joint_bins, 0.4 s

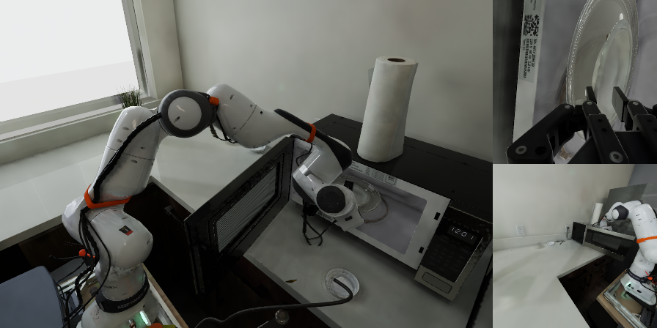R joints 15 34 -44 -109 106 132 -26, 711 -227 98, 77 24 -60, 57 18 80, 25. Camera -76 -587 751, 56 64 -53, 75 -66 0

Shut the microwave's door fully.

129 111 121 110 119 127 122 76
